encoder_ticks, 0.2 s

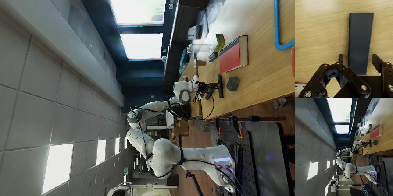R joints 51 47 -18 -122 46 162 -4, 465 238 16, 0 0 -100, 5 100 0, 66. Camera 193 -828 516, 18 98 4, 0 4 -100
2634,2587,1839,659,2568,3892,1999,66

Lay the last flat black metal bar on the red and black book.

2634,2587,1840,659,2569,3892,1999,26
